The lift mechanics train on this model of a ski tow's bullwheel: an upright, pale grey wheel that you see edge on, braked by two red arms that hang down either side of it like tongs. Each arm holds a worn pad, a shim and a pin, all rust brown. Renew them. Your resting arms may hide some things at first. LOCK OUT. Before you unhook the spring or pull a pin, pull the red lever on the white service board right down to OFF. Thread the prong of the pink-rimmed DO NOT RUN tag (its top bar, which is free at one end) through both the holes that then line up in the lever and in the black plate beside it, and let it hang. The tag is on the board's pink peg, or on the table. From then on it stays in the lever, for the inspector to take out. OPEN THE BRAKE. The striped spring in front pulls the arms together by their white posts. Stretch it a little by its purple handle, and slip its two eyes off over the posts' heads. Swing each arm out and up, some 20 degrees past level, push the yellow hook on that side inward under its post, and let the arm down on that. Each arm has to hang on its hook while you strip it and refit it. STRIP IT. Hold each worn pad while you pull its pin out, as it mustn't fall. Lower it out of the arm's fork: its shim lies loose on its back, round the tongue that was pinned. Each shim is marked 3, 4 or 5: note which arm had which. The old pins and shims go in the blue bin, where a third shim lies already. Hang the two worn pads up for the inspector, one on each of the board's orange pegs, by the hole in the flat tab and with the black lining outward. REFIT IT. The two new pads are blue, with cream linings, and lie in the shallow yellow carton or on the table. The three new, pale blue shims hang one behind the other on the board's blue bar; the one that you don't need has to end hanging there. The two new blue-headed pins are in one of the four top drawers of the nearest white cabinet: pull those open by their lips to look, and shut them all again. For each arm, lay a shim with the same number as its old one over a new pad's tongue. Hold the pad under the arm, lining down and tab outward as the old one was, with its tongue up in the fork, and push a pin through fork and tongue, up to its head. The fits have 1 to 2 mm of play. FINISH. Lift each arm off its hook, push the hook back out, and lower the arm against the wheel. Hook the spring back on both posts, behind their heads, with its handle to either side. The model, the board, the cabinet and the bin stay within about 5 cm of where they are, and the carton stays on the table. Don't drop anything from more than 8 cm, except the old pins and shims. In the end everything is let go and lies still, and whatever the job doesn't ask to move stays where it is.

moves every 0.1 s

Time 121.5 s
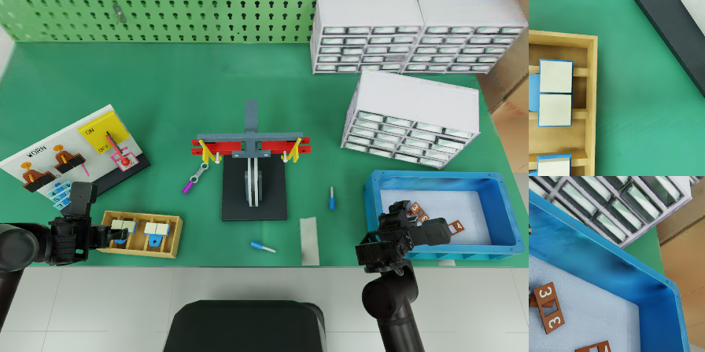C565 R594711320559552562542546421039e576692202 L395726308504593536600499492080e374663218

L500500503e491483509
L497500500
hold
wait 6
L501508503
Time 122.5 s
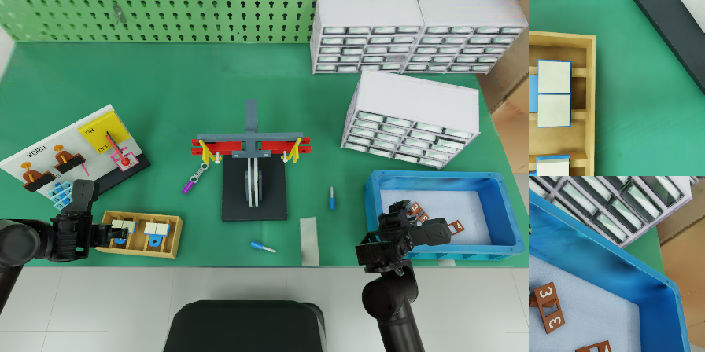C565 R594711320559553562541546421039e576692202 L395726308503594534600500492080e372659219

L501515505
L502525506499499500500
L502532508e506507508
L504529507e504505507
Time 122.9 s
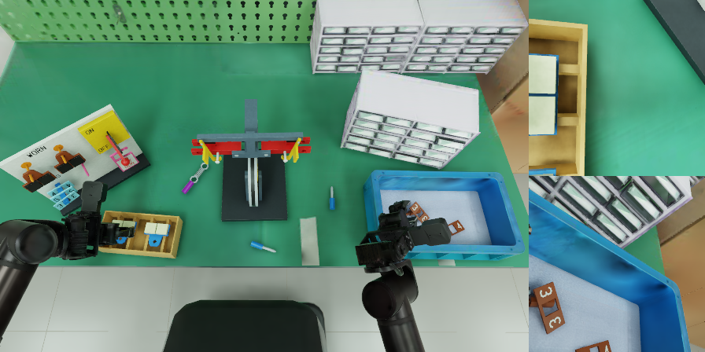C565 R594711320559553562541546421039e576692202 L395736311502594534600500493080e374663222

L501522504
L501514504
L501510502
L501505501
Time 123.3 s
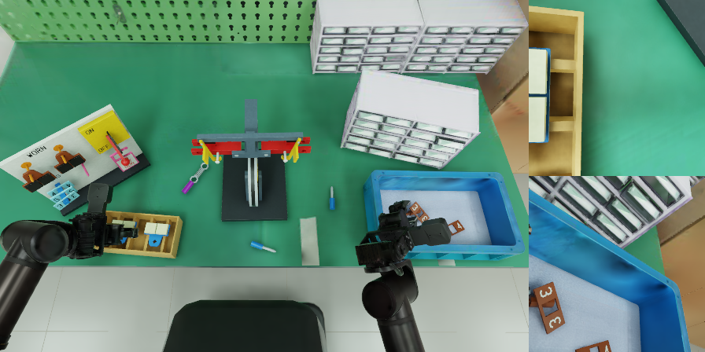C565 R594711320559553562541546421039e576692202 L395742312502594534600500492080e375664224

L501502500
hold
hold
L500501500500500500460
